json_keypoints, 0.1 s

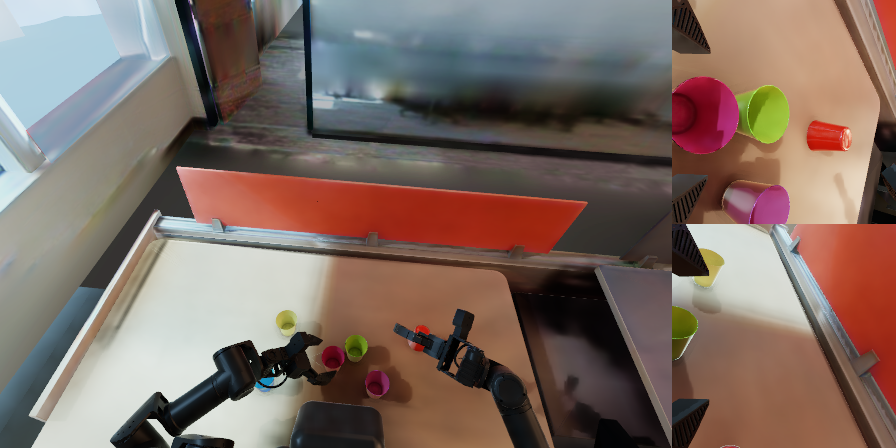R 459 -191 208, 58 58 -56, 14 -76 -64, 106. L 393 32 90, 40 -68 -62, -86 -51 0, 104. Camera -43 2 1241, 66 4 -75, 9 -100 3
{"right": {"points": [389.0, -261.1, 275.5, 450.7, -143.4, 248.3, 467.8, -239.0, 167.3]}, "left": {"points": [345.0, 113.0, 164.5, 339.8, 0.3, 90.2, 446.8, 63.7, 90.7]}}

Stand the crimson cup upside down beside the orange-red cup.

{"right": {"points": [385.8, -254.2, 278.0, 449.0, -136.0, 256.9, 463.1, -227.0, 169.9]}, "left": {"points": [352.4, 100.1, 153.0, 350.9, -10.2, 78.8, 449.4, 48.0, 78.4]}}
